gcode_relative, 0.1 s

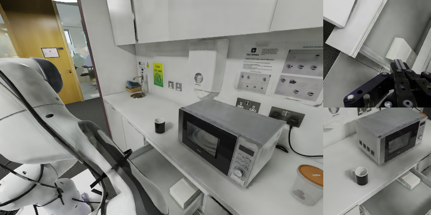R 188 -349 25, 56 35 -75, 65 38 66, 0. Camera 44 -541 593, 66 63 -42, 68 -73 -3

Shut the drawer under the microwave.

G91 G1 X-9.9 Y1.1 Z-5.9 A-0.1 B0.2 C0.4 S0.2
